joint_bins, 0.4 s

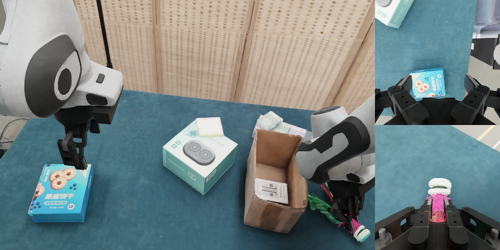R joints -3 23 -6 -133 -31 124 111, 381 -398 33, -47 -39 -79, -64 77 0, 16. L joints 0 -42 0 -153 1 113 44, 334 254 316, 3 1 -100, -100 -1 -3, 85. Camera -39 31 803, 69 5 -73, 10 -99 3

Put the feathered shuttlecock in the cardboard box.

113 65 126 115 174 117 29 1 128 128 128 128 128 128 128 255
